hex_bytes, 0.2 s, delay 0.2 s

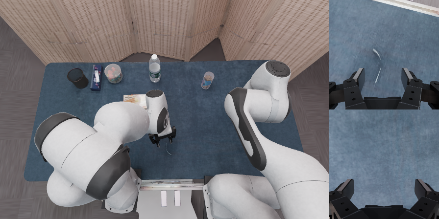R 330 820 299, 0 100 -4, -10 -4 -99, 85. L 14 1034 206, 13 89 -44, -95 -1 -30, 53. Camera 1109, 1 94 35, 100 -1 0

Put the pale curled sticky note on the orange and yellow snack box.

8008008008008008000047FD8047FE800800800622
